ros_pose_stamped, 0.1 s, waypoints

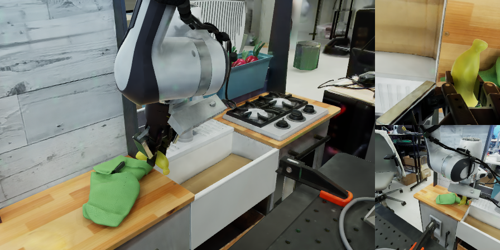R 668 -111 63, 22 1 -98, -10 99 -2, 25. Camera 150 290 459, 65 -62 -43, -69 -72 0
pose: {position: {x: 0.6684, y: -0.1111, z: 0.0635}, orientation: {x: -0.053, y: 0.992, z: -0.003, w: 0.111}}
gripper: {position: 0.0254}

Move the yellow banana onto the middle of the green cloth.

pose: {position: {x: 0.6824, y: -0.0741, z: 0.0743}, orientation: {x: -0.046, y: 0.992, z: -0.029, w: 0.113}}
gripper: {position: 0.0001}
